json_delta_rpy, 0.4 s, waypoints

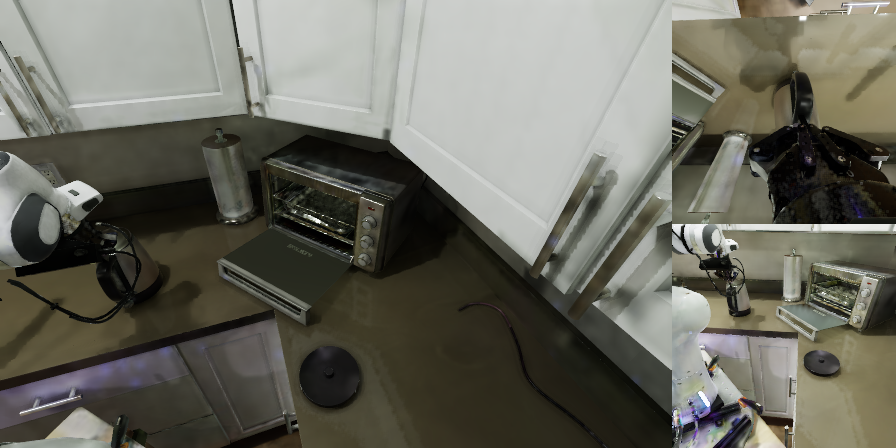R 358 354 194, 31 24 -92, -65 76 -2, 0. Camera 78 -391 726, 72 32 -61, 40 -91 0

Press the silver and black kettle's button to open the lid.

{"arm": {"position": {"x": -0.3, "y": 6.9, "z": -7.5}, "rotation": {"roll": 1.4, "pitch": -0.4, "yaw": 0.5}}}
